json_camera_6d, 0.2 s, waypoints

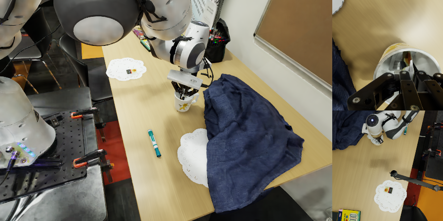R 78 -60 871, -10 70 71, -92 -35 21, 9. Camera 650, 8 -69 -72
{"arm": {"position": [0.078, -0.060, 0.871], "rotation": [-0.389, 0.627, -0.675, -0.915, -0.346, 0.206], "gripper": 0.009}}

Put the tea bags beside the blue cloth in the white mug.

{"arm": {"position": [0.085, -0.061, 0.880], "rotation": [-0.399, 0.640, -0.657, -0.913, -0.343, 0.220], "gripper": 0.000}}
